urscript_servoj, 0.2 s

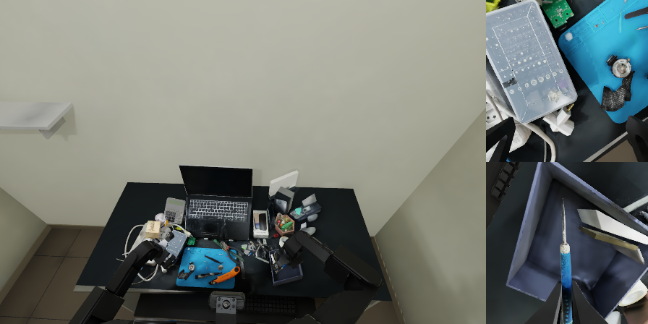R joints -59 46 73 -93 -35 81 56, 368 -236 123, -1 1 -100, 79 62 0, 8. L joints 11 -56 -17 99 57 -19 -72, 378 354 131, 27 -20 -94, -60 -80 0, 99. Camera -55 -61 1257, 69 5 -72, 5 -100 -2
servoj([-1.0268, 0.8006, 1.2793, -1.6305, -0.6145, 1.4168, 0.9758]) # right
rq_move(235) # right
servoj([0.1939, -0.9822, -0.3040, 1.7355, 1.0011, -0.3384, -1.2603]) # left
rq_move(2) # left

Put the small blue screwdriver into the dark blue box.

servoj([-1.0352, 0.8142, 1.3291, -1.6194, -0.4976, 1.3787, 0.8543]) # right
rq_move(255) # right
